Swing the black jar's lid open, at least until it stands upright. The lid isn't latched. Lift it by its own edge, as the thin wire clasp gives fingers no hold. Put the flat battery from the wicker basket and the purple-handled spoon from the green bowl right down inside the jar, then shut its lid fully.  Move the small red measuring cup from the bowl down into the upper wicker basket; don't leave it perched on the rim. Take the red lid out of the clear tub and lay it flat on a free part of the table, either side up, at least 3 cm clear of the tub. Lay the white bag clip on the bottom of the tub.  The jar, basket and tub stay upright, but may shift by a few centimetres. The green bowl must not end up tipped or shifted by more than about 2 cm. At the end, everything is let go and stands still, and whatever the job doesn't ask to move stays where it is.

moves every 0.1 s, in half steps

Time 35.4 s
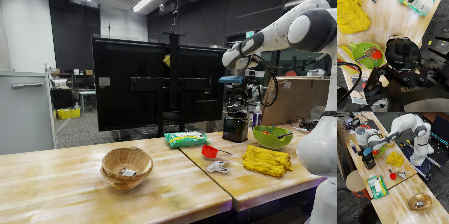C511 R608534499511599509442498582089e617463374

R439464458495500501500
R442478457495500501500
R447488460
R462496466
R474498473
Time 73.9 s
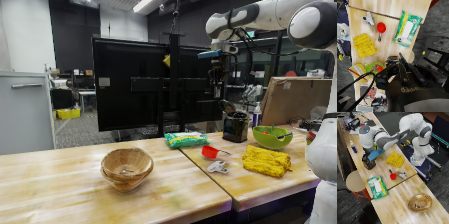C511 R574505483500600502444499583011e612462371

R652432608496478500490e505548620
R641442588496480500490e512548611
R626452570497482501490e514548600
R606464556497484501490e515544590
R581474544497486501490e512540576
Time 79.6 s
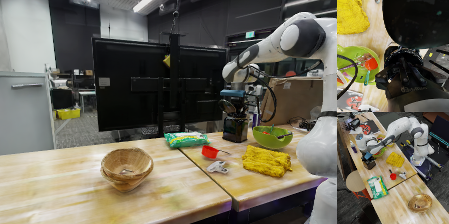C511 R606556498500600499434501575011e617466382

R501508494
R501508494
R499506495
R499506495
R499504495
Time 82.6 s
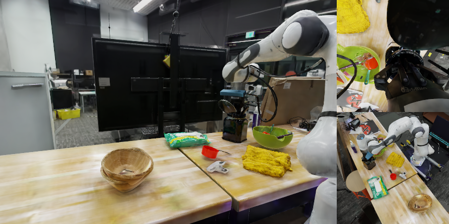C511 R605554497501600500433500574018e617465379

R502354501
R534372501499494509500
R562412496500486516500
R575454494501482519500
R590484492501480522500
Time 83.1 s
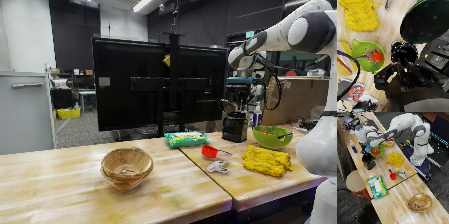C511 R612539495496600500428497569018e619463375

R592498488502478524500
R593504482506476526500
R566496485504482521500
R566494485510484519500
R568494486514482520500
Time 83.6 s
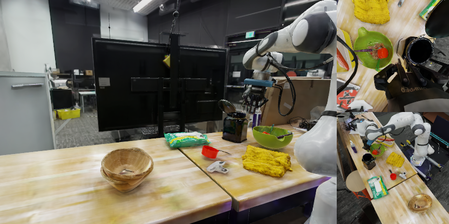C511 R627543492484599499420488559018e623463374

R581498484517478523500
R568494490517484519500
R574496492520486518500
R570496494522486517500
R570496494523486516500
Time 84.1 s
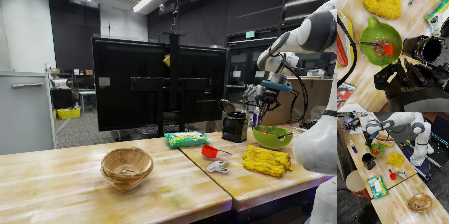C511 R639546489473596504416475549018e626462372

R568494493522488515500
R549488498517492510500
R540484502517494507500
R534484506517494507500
R534484506517496507500
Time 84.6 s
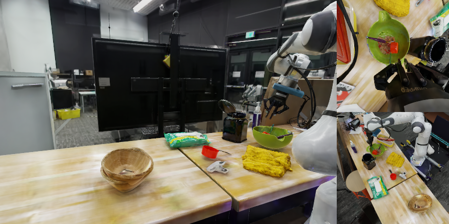C511 R647548487468594508415468542018e628462371

R535484504515496506500
R535482504515498506500
R534480506515498506500
R531480506513498505500
R531482506513498505500
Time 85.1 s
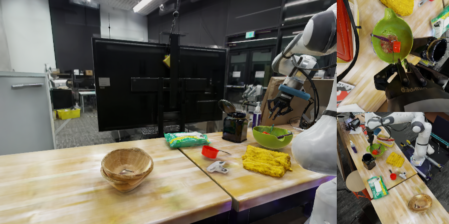C511 R651549486465593511415464538018e628462370

R526480508511500504500
R522480510511500504500
R516478512511500502500
R516478512509502501500
R515478511509502501500
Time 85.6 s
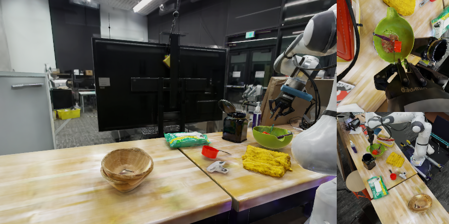C511 R652549485464593512415462537018e629462370

R515478511508502502500
R513480510508502502500
R510486506
R506492506
R502498504
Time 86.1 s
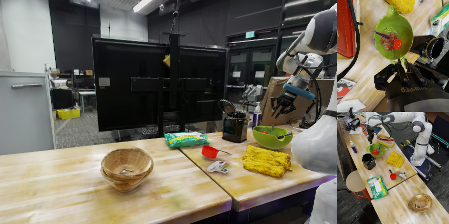C511 R654547486463592516416460536018e629461369

hold
hold
hold
hold
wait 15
R499524497498502499508
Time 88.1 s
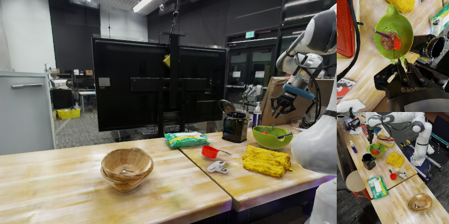C511 R654547487463592516416460536019e629462369

R503550495498504499508
R503548495500504500507
R499558490500504500500
R497556489500504500500
R495552488
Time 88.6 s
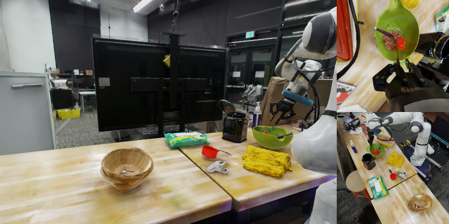C511 R655556487464592516416461538027e630462372

R494546487500504500500
R494534487
R492528491
R489524491
R489524491
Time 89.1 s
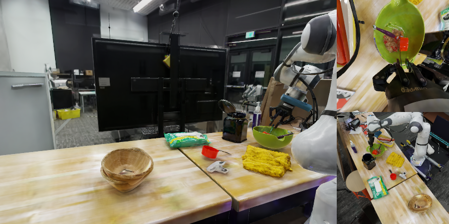C511 R655561487464592516417461539027e630463373

R489524491
R489524491
R490524494
R491518492
R493512492
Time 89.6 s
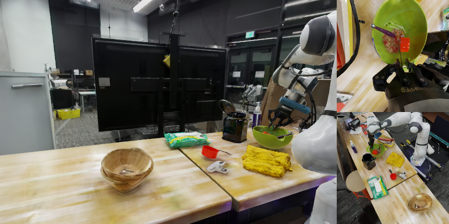C511 R654564488464592516417461539027e630463374

R493508492
R494506490
R494506490
R494506490
R494504490
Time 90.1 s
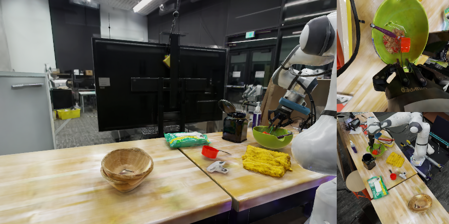C511 R654566488464592516417461539027e630463374

R495500493
R495494493
R497492494
R499492495
R500496496
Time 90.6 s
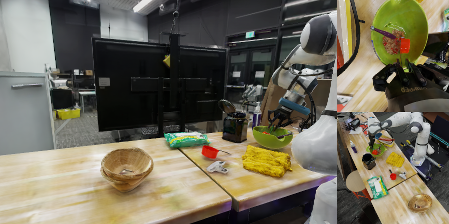C511 R653565487464592517417461539027e629463373

hold
hold
hold
hold
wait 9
R501500503500500500474
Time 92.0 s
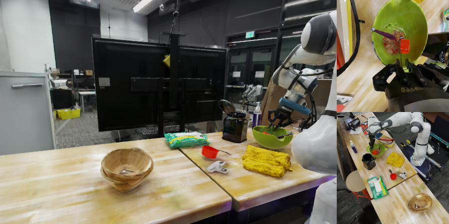C511 R653565486464592517417461539026e629463373

R501500503500500500474
R501500503500500500476
R501500503500500500486
hold
hold
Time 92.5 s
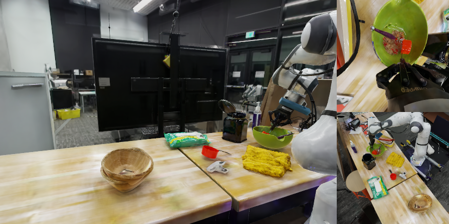C511 R653565486464592517417461539003e629463373

hold
hold
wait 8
R502468501
R500438500
R499400497
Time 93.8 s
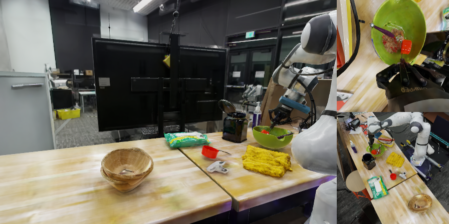C511 R653561488464592518417460538003e629463373

R497370489
R498354483
R500348477494502499498
R501352475492502498498
R502356476492502498498
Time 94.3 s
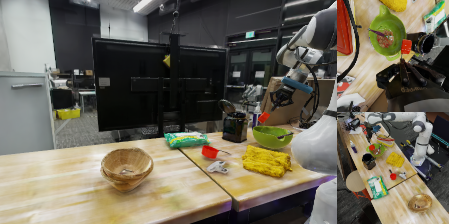C511 R652535489463591520417458537003e628461368

R504360477492502498498
R507362479492502498498
R509362480491504495498
R511362481491504495498
R510378483491504495498
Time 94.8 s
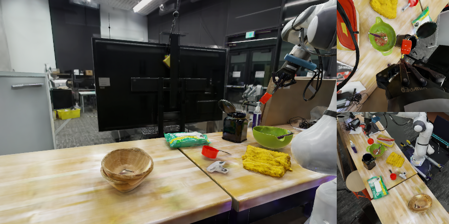C511 R651508488462590520417457537003e629461366

R513396485491504495498
R516440488490504497498
R516474493490504497498
R516496493490502497498
R512504491490502497498
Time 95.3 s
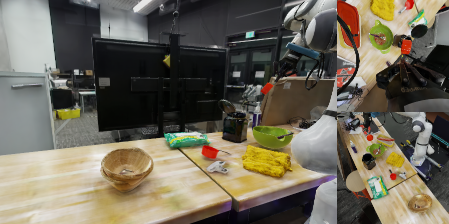C511 R652497488463591520417458537003e629461368

R511502488490502497498
R511500485492504498498
R509498489493504496498
R505498491
R500500496
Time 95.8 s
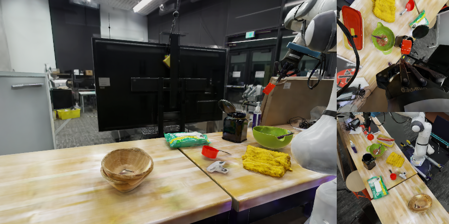C511 R653497487464592517417460540003e630462370

hold
hold
hold
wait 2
R489500503502498501498e498500499
R456502512502492501498e493500500
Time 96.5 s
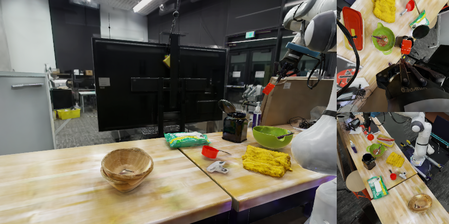C511 R652498487465592516417461540003e629462370

R406504522502486501498e485500503
R349508531502476501498e475498504
R292510533502470501498e466498503
R243514526502462501498e458498501
R205520508502458501498e452496495
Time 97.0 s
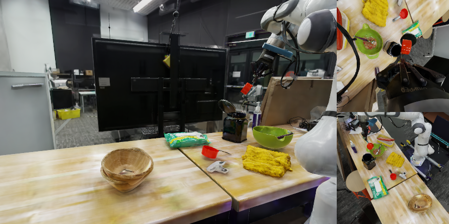C511 R617498492462592508411461523003e624462372

R289518499502470501498e466496492
R269520476503466502498e464496486
R241520446503460502498e462494478
R299516452503470502498e472494477
R257518418503464502498e466492471
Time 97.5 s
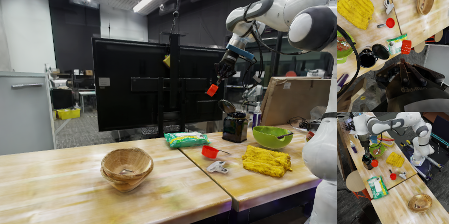C511 R569500485461592497408461500003e615462372

R231518378503458502498e464492463
R297516400503468502498e475492467
R273516361503464502498e473492459
R267518323505458503498e476490454
R330514359505468503498e487490458
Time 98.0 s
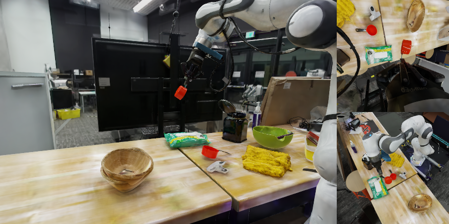C511 R521502461463592487411461475003e607462369

R321516321505466503498e486490453
R328516293503462502498e490490448
R378512338502472504498e498490455
R378514315503470502498e499490453
R391514304504468505498e502490453
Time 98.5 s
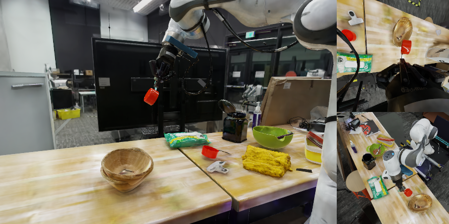C511 R490504426467592478420461455003e602461363

R396516288504468505498e503490451
R411514292505470503498e506490453
R441514330505476503498e512492459
R470512391505486503498e515492470
R495510449502494504498e519492479
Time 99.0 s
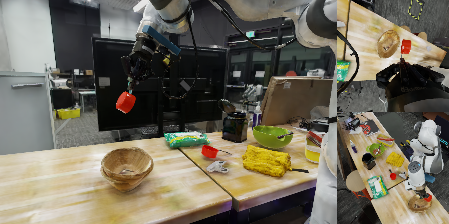C511 R473505392471592473430460441003e600461358

R508508486
R512508500
R510506499
R510506499
R511506497
R509506496
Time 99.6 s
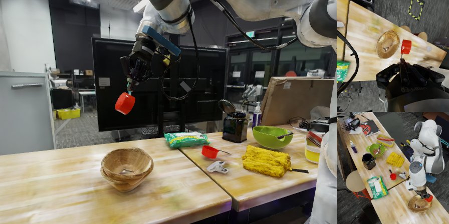C511 R474506392471592474430460441003e600461357

R507506495
R506504494
R500502496
R498500496
R495500497
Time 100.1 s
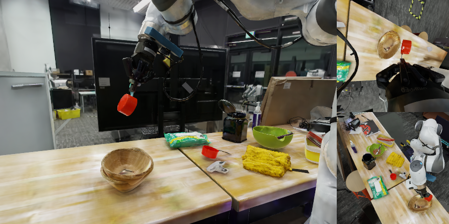C511 R475506391470592474430461440003e602460356

R495498497
R494498499
R496498500
R496498500
hold
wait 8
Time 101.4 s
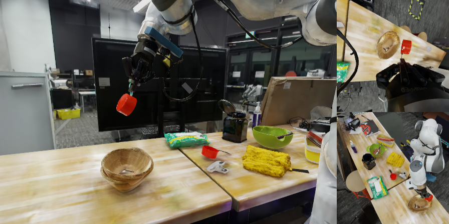C511 R475506391470592474430460440003e602460356

hold
hold
hold
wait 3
R503530499501502498498
R503560499
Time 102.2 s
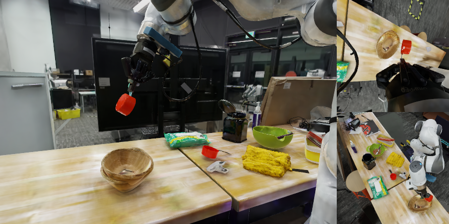C511 R474507391470592473430460441003e602460356

R503562499501504498498
R505580499
R508588498502506501498
R509594496502506501498
R513602494502506501498
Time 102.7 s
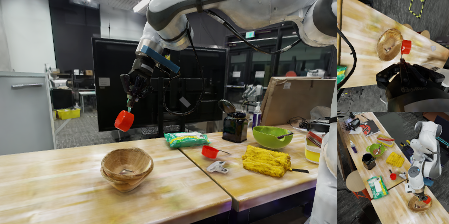C511 R473521392470592474428460443003e601460356

R516604493503506502498
R516600493503506502498
R517600491
R517600491
R514600492
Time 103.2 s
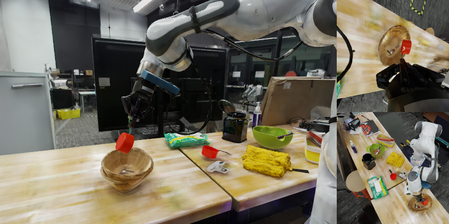C511 R473539391469592475426461445003e601461356

R513596494
R512586495
R512572495
R510558494
R511546493
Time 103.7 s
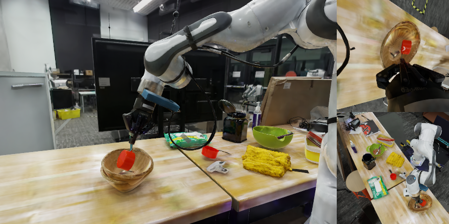C511 R474553391469592475426461445003e598461358

R511538493
R511532493
R510528494
R510528494
R510528494
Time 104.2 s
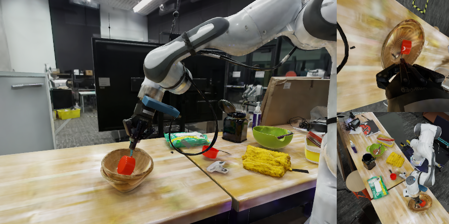C511 R474558391469592475426460445003e597462359

R508528493
R508524493
R508518493
R510512494
R510508494
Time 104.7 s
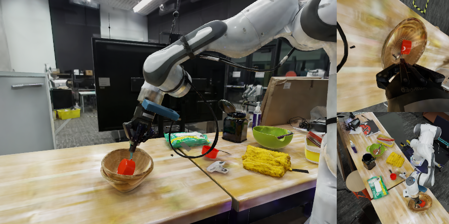C511 R473560391469592475426460445003e596462359

R510508494
R510506494
R512502495
R512500495
R511500497
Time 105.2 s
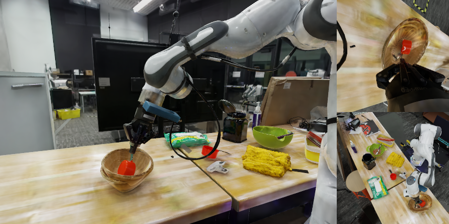C511 R474561391468592476427460445003e597462358

R508500498
R504500500
hold
hold
hold
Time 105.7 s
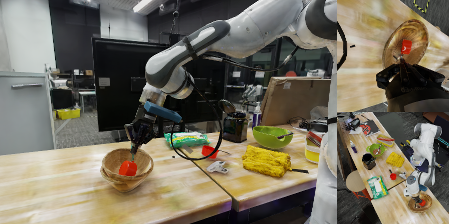C511 R475561390469592476427461445003e598462358

hold
hold
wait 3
R497498501500502500524
R497498501500502500524
R497498501500502500522
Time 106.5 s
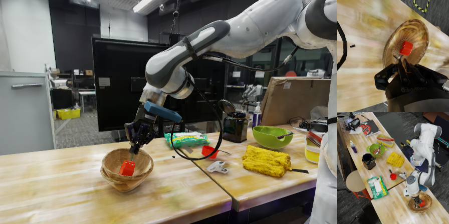C511 R475561391468592476427461445019e598462358

R497498501500502500512
hold
hold
hold
hold
hold
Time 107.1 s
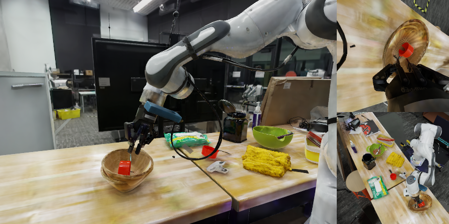C511 R475561391468592476427461445027e598462358

hold
hold
hold
hold
hold
R500472500
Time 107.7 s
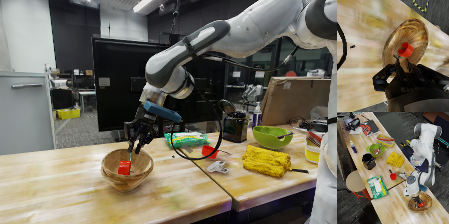C511 R475561391468592477426460445027e598461358

R500444500
R501408498
R508384498
R512374500
R516372504501498494500
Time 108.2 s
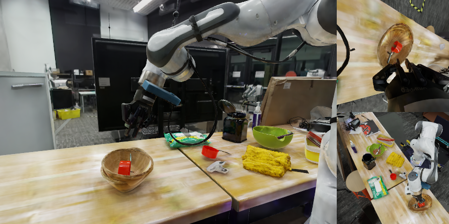C511 R473542390465591476427458446027e602460355

R515376506501498494500
R513380510501498494500
R512398511501498494500
R511416513502498492500
R511452513501498491500
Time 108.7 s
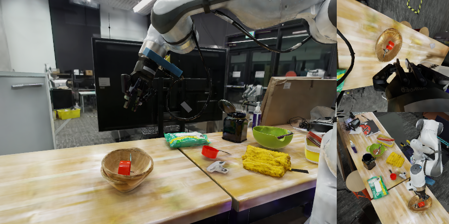C511 R474520389465591476427458446027e606459353

R509482512501498491500
R509502512501498491500
R508510514502498492500
R508512514501498494500
R506512513501498494500
